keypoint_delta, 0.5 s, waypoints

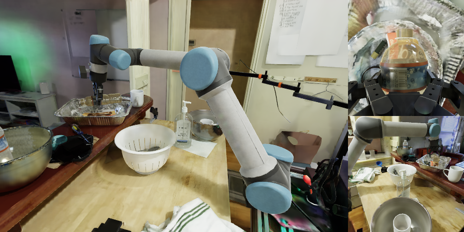R -376 267 841, -21 97 14, -47 -23 85, 67. Camera 529, 1 37 93, 100 -4 0

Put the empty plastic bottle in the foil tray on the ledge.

R486510492479491537518507470
